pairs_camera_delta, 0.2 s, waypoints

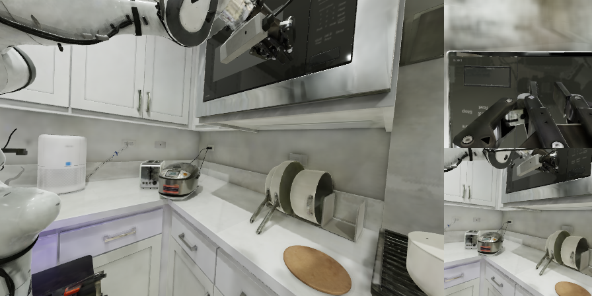R 184 -262 439, 79 30 54, -55 -6 83, 21. Camera 380, 7 -100 -3

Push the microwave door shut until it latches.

position x=-25 y=+3 z=-23 rotation rx=+0.0 ry=-0.4 rz=-0.1 grip=+41
